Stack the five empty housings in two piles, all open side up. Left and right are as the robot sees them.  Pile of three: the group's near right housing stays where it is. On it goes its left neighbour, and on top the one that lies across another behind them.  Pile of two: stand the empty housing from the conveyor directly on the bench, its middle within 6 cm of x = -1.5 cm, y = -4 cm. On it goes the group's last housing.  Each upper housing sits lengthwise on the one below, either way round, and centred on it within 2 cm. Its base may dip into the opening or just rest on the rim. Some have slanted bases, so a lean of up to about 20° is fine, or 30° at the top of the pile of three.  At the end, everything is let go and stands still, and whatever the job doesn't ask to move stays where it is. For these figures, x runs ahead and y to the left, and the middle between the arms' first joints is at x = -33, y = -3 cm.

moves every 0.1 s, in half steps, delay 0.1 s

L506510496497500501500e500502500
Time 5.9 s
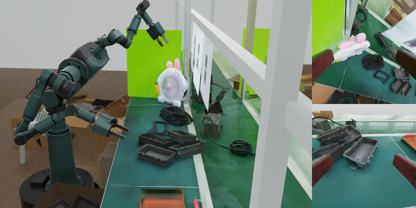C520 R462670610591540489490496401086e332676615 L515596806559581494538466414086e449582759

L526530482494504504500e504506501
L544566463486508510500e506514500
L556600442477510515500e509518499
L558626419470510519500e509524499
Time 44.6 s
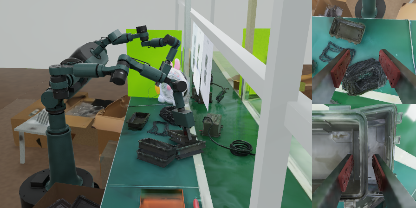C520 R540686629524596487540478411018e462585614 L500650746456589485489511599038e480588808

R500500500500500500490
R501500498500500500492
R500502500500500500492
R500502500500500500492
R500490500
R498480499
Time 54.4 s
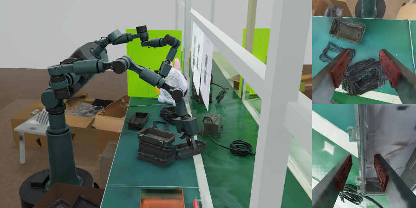C520 R545691614528594481454530583028e462585624 L500650746456589485489511599038e480588808

R500502500500500500474
R500500500500500500489
R500500500500500500492
R500502500500500500492
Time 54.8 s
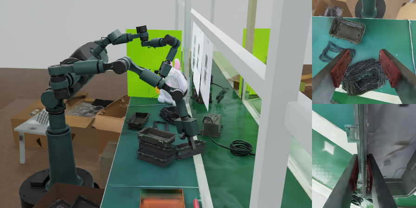C520 R545692615528594481454530583009e462586625 L500650746456589485489511599038e480588808

R500500500500500500492
R502492505
R504484508
R500454523
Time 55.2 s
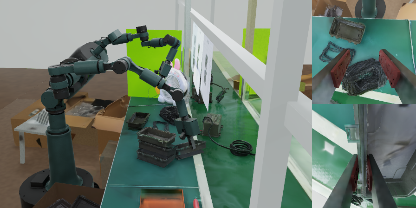C520 R546691615528594481454530583009e462585625 L500650746456589485489511599038e480588808

R499426538
R484422543
R471426543
R457434542
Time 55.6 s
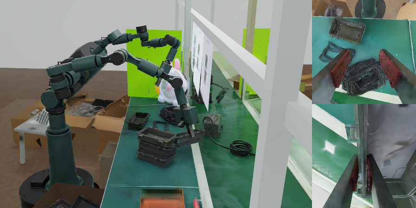C520 R543677622528594481454531583009e458576630 L500650746456589485489511599038e480588808

R449438541
R473464522
R494492504e492490516
R498500499e497498514
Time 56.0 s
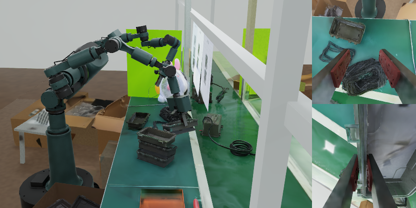C520 R536667629528594481454530583009e451564634 L500650746456589485489511599038e480588808

hold
hold
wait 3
R496500528500494500492e497496509
R482500602503478499492e484484537
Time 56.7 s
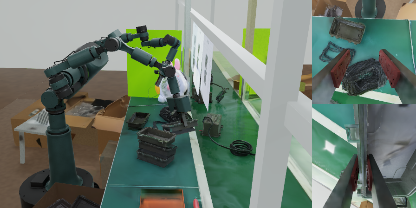C520 R535667630528594481453531583009e450564637 L500650746456589485489511599038e480588808

R453502685503460499492e469472567
R411510747500444500492e454468590
R371518770498432499492e441470602
R335526763499428502492e435474602
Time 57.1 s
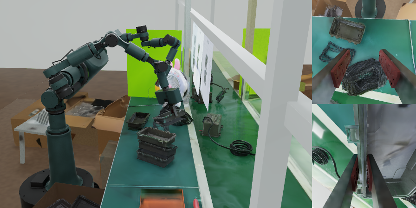C520 R521669672533594493428530563009e443559651 L500650746456589485489511599038e480588808

R320532721499432504493e435484589
R337532659499444504492e445490569
R393524588499466502492e466496541
R459510530498488499492e486498516
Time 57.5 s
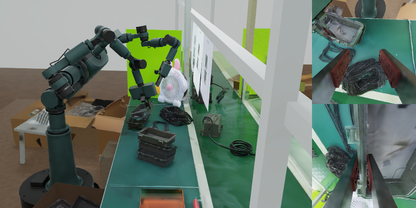C520 R486676714531595506408528525009e431556667 L500650746456589485489511599038e480588808

R492502505
R500500500
hold
hold
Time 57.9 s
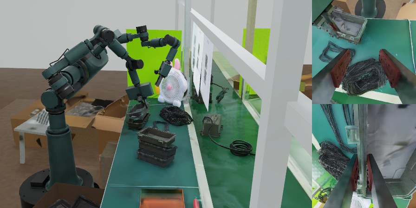C520 R484676716531595507407529522009e430556669 L500650746456589485489511599038e480588808

hold
R501508498501498503492
R499518497
R499518497e495508513
R501514498e489506517
R500508500
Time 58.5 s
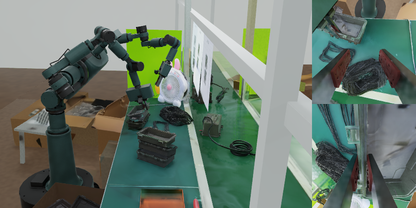C520 R484679716530595508406528521009e431557670 L500650746456589485489511599038e480588808

R500504500
R500502500500500500530
R500500500500500500530
R498494499500500500519
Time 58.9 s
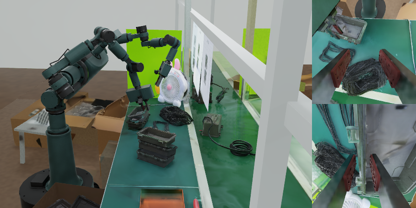C520 R484680716531595508407528521028e430557671 L500650746456589485489511599038e480588808

R496488499e483490506
R489452496e465468496
R482420496
R490450498e479470482 Le500502500
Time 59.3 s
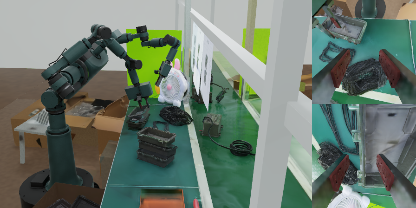C520 R482673715530595507407528521038e426553670 L500650746456589485489511599038e480588808

R498486499e502492488 Le500502500
R496460499
R498460499e489480483 Le500500500
R500488500e502494488 Le500500500
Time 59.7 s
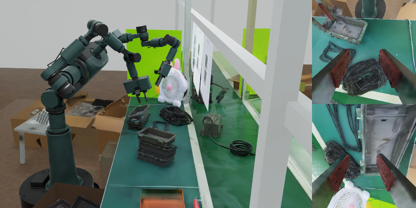C520 R481664715530595507407528522038e423548666 L500650745456589485489511599038e480588808

R494460498
R496460499
R502488501
hold
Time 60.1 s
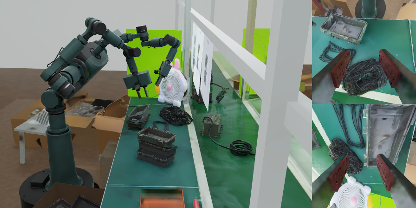C520 R481658715531595508407529522038e421545663 L500650745456589485489511599038e480588808

hold
hold
hold
hold
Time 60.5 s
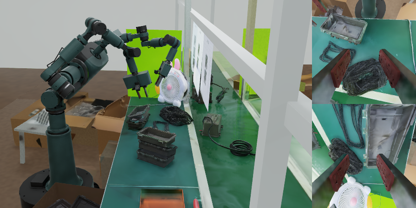C520 R480658715531595508407528522038e421545663 L500650745456589485489511599038e480588808

hold
hold
hold
hold
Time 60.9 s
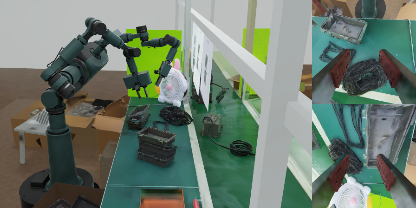C520 R480658715531595508407528522038e421545663 L500650745456589485489511599038e480588808

hold
hold
hold
hold
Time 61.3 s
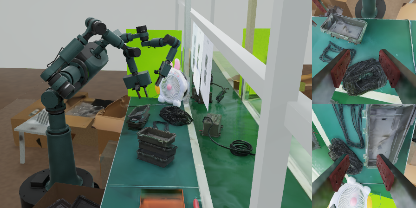C520 R480658715531595508407528522038e421545663 L500650745456589485489511599038e480588808

done
